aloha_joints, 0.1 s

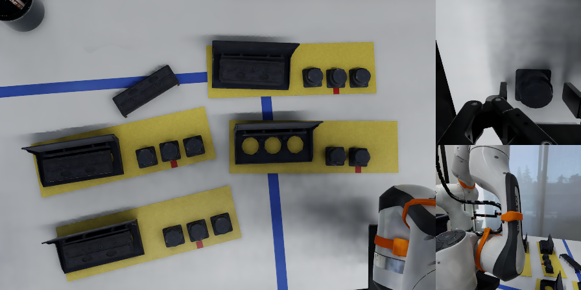R joints -15 33 -26 -142 67 164 -6, 249 -333 26, 0 1 -100, 99 -14 0, 67. Camera 458 72 966, 5 -7 -100, -11 -99 6
[-0.270, 0.576, -0.458, -2.473, 1.168, 2.864, -0.100, 0.76]

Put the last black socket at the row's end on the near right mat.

[-0.272, 0.594, -0.456, -2.459, 1.165, 2.864, -0.093, 0.30]
